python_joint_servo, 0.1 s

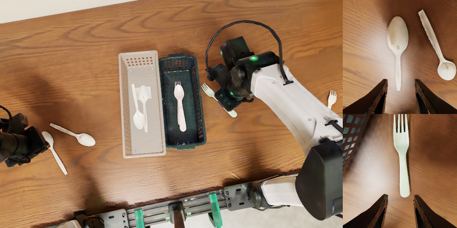R joints 7 97 66 -57 0 -22, 297 -221 80, 0 0 -100, 47 -88 0, 35. L joints 23 95 63 -57 1 1, 259 364 81, 0 -1 -100, 39 -92 1, 36. Camera 148 -6 753, 20 -5 -98, -20 -98 1
right.servo_j([0.124, 1.690, 1.156, -1.002, 0.002, -0.383])
right.gripper.move(0.035)
left.servo_j([0.395, 1.659, 1.107, -1.000, 0.018, 0.022])
left.gripper.move(0.036)

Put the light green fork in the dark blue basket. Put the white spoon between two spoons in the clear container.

right.servo_j([0.104, 1.698, 1.115, -0.962, 0.000, -0.458])
right.gripper.move(0.036)
left.servo_j([0.406, 1.689, 1.076, -0.963, 0.007, 0.042])
